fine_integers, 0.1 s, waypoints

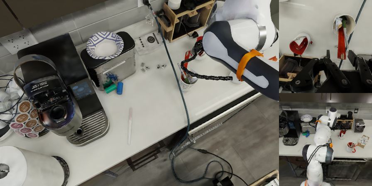R 677 -101 262, 23 0 -97, -18 98 -4, 48. Camera 334 342 902, 39 -19 -90, -43 -90 0
67725,-10119,26174,-2680,28995,-240,4825

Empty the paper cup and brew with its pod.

68283,-8220,26667,-1675,28459,684,4782
